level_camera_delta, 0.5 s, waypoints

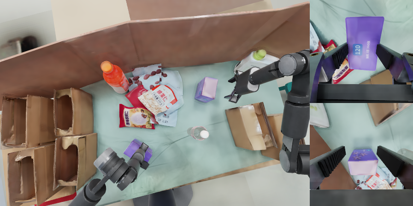R 346 716 148, 0 100 1, -28 1 -96, 73. L -73 760 -151, 0 100 -1, -56 -1 -83, 59. Camera 868, 0 99 12, 100 0 0

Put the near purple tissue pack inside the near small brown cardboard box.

R500500500500500500502 L359355505486552479493
